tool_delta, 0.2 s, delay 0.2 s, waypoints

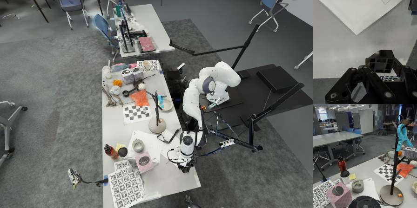R 231 1238 200, 7 93 -37, 99 -1 16, 50. Camera 1298, 0 83 55, 100 0 0

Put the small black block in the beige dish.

R502500499501500500460
